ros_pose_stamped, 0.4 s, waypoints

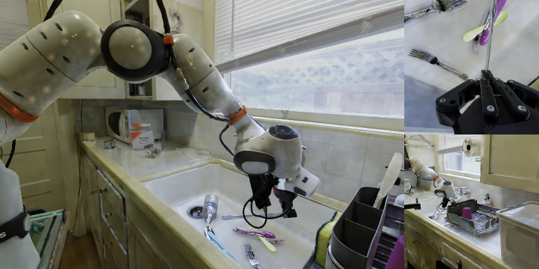R 758 -118 159, 38 19 -90, 46 81 36, 2. Camera 217 -527 556, 45 87 -19, 89 -46 1
pose: {position: {x: 0.7577, y: -0.1177, z: 0.1594}, orientation: {x: 0.269, y: 0.938, z: 0.148, w: 0.162}}
gripper: {position: 0.0024}

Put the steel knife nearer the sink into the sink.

pose: {position: {x: 0.7724, y: -0.1146, z: 0.0862}, orientation: {x: 0.274, y: 0.932, z: 0.182, w: 0.151}}
gripper: {position: 0.0000}
